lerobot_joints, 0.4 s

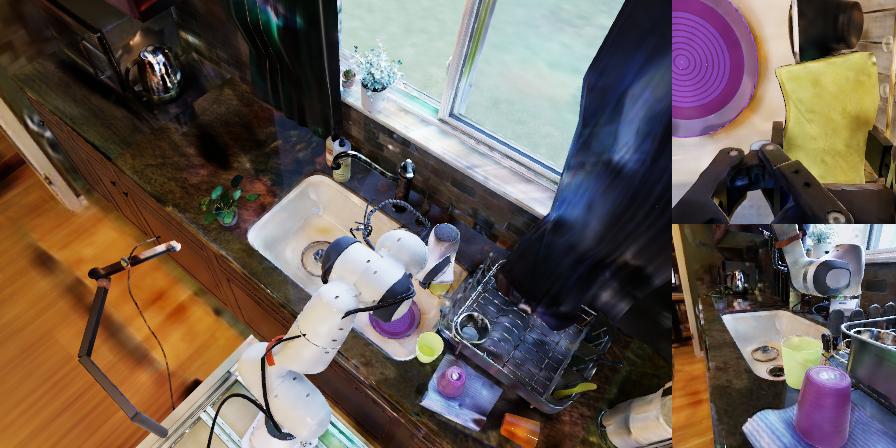R joints -2 39 -1 -110 0 155 91, 643 -30 -62, 8 0 -100, 99 -8 8, 59. Camera -128 -277 1429, 40 36 -84, 67 -74 0
{"j1.pos": -2.0, "j2.pos": 39.1, "j3.pos": -0.7, "j4.pos": -110.0, "j5.pos": 0.1, "j6.pos": 155.0, "j7.pos": 91.0, "grip.pos": 67}

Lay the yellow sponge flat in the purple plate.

{"j1.pos": -1.5, "j2.pos": 38.7, "j3.pos": -1.4, "j4.pos": -110.2, "j5.pos": 0.0, "j6.pos": 154.6, "j7.pos": 91.2, "grip.pos": 22}
